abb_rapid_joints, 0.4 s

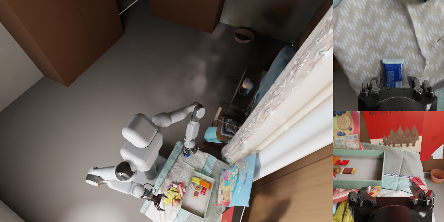R joints -113 72 28 123 11 -14 5, 302 -214 163, 81 10 -57, 13 -99 1, 88. L joints -21 -37 119 -103 -107 19 -23, 256 316 22, 0 0 -100, -43 -90 0, 61. Camera 367 -347 1858, -25 47 -84, 88 47 0
T_ROB_R: MoveAbsJ [-113.4,72.3,28.1,122.8,11.3,-14.2,4.5], vmax, fine, tool0;
T_ROB_R: g_MoveTo 87.8;
T_ROB_L: MoveAbsJ [-20.9,-37.0,118.8,-103.0,-106.5,18.7,-23.1], vmax, fine, tool0;
T_ROB_L: g_MoveTo 60.7;

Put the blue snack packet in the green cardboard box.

T_ROB_L: MoveAbsJ [-20.0,-37.6,118.7,-102.2,-106.5,18.2,-22.9], vmax, fine, tool0;
T_ROB_L: g_MoveTo 61.9;
